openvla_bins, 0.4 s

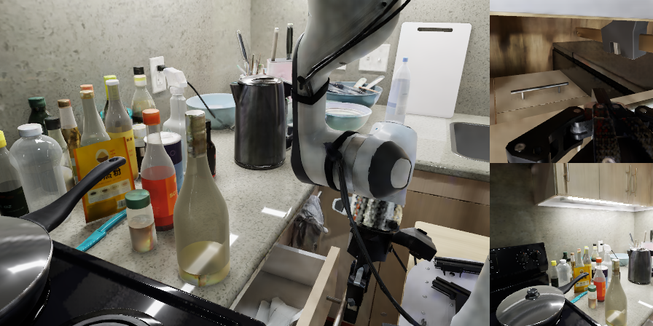R 190 274 638, -20 98 6, -40 -3 -92, 0. Camera 422, 0 -91 -41

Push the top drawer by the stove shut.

90 124 148 152 110 171 0
